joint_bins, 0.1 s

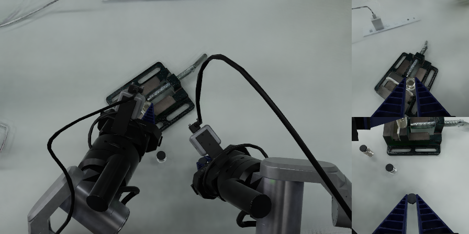R joints -53 -50 72 -118 -32 58 -37, 352 -43 61, 41 38 -83, 60 -80 -7, 18. L joints -18 28 -33 -109 4 48 62, 468 67 92, 76 -34 -55, -41 -91 -1, 19. Camera 189 20 1012, 26 -1 -96, -5 -100 0

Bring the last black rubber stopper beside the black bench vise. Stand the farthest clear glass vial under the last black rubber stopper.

137 123 128 125 142 116 128 25 128 128 124 125 129 128 130 29
